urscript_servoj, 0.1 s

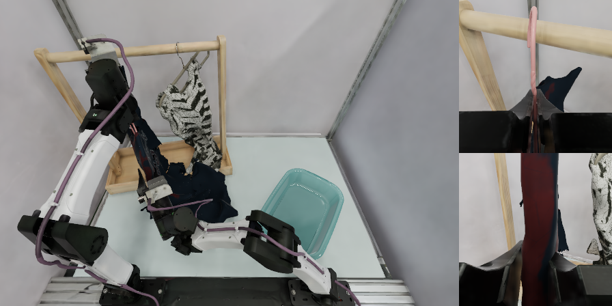R joints 75 130 93 76 37 -22, 256 246 339, 74 44 51, 54 -84 -6, 23. L joints -9 94 111 -9 -45 7, 459 360 521, 80 59 11, 59 -81 0, 3. Camera -111 -7 825, 67 0 -74, 1 -100 0
servoj([1.3107, 2.2689, 1.6226, 1.3313, 0.6523, -0.3894]) # right
rq_move(188) # right
servoj([-0.1593, 1.6428, 1.9338, -0.1504, -0.7828, 0.1150]) # left
rq_move(245) # left

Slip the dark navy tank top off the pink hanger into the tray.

servoj([1.3085, 2.3727, 1.6802, 1.3517, 0.6882, -0.3830]) # right
rq_move(255) # right
servoj([-0.1461, 1.6363, 1.9818, -0.3101, -0.7399, 0.0530]) # left
rq_move(255) # left
